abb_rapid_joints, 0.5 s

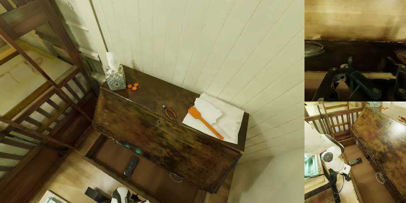R joints -78 59 24 -142 12 206 -75, 280 -286 -151, 25 -1 -97, 5 100 0, 76. Camera 425 -304 1021, 47 20 -86, 39 -92 0
MoveAbsJ [-78.4,59.3,23.6,-142.0,11.7,206.4,-74.7], vmax, fine, tool0;
g_MoveTo 75.8;

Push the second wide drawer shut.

MoveAbsJ [-80.7,69.5,30.7,-131.0,5.0,208.7,-71.5], vmax, fine, tool0;
g_MoveTo 75.4;
